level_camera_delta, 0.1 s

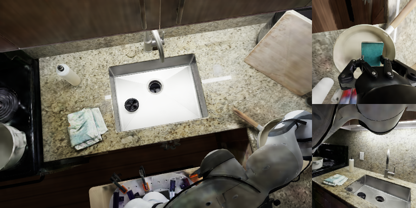R 641 1024 35, -1 100 1, -2 -1 100, 60. Camera 1115, 0 98 21, 100 0 0

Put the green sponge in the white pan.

R530514515499507499460
